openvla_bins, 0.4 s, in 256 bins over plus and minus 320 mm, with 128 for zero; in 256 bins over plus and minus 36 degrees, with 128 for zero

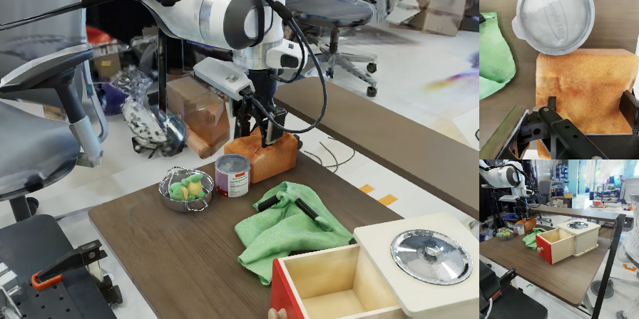R 32 -32 956, -1 85 52, -58 -43 69, 67. Camera 546, 0 -84 -54

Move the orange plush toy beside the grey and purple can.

128 128 128 127 127 127 255
